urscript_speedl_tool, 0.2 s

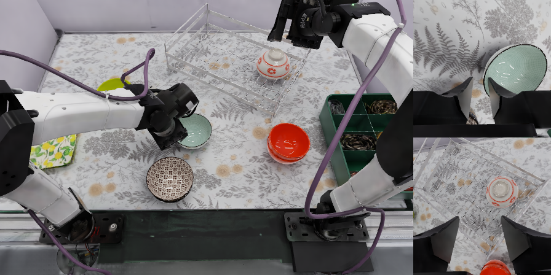R 203 473 579, -24 59 77, 95 29 7, 73. L -96 650 368, -6 90 43, 85 -18 50, 28. Camera 706, 0 87 50, 100 0 0

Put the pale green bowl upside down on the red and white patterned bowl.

speedl(in_tool([0.000, 0.000, 0.000, 0.00, 0.00, 0.00]), a=5) # right
rq_move(36) # right
speedl(in_tool([0.002, 0.000, 0.001, 0.01, 0.02, 0.02]), a=5) # left
rq_move(202) # left
